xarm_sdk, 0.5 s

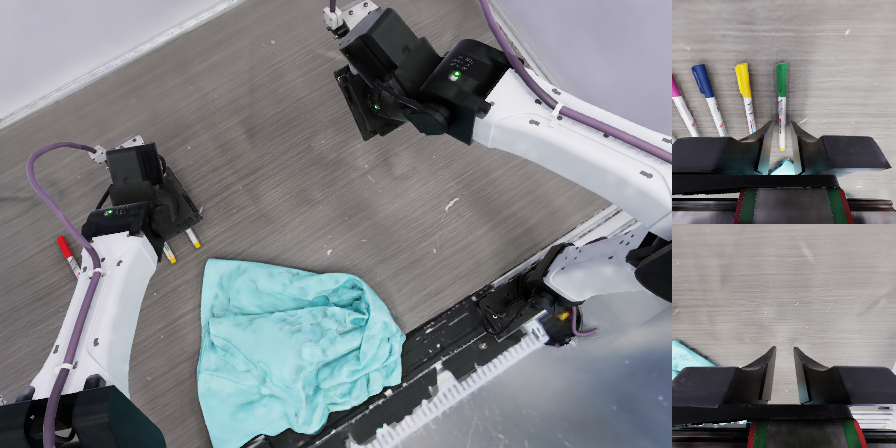R 369 -191 151, 56 0 -83, 1 -100 0, 30. L 426 152 19, 42 1 -91, 1 -100 -1, 29. Camera 157 2 752, 16 -10 -98, -53 -85 0
right.set_servo_cartesian([368.8, -190.6, 151.5, 179.9, -33.7, 0.4])
right.set_gripper_position(292)
left.set_servo_cartesian([426.0, 151.7, 19.1, -179.2, -25.0, 0.1])
left.set_gripper_position(284)

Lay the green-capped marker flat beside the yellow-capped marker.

right.set_gripper_position(294)
left.set_servo_cartesian([413.5, 156.4, 104.9, -179.3, -25.5, 0.1])
left.set_gripper_position(295)
